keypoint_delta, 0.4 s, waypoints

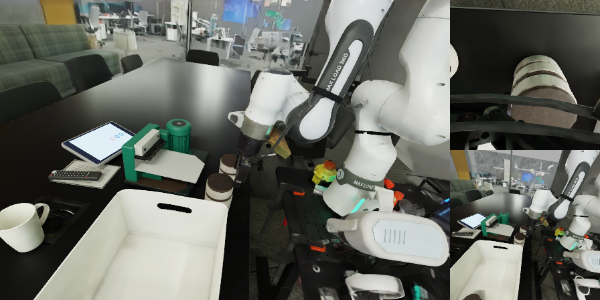R 91 434 555, -14 99 0, -7 -1 -100, 89. Camera 583, 7 52 85, 99 -13 0

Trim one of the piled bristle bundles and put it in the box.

R495505502493498503494500503
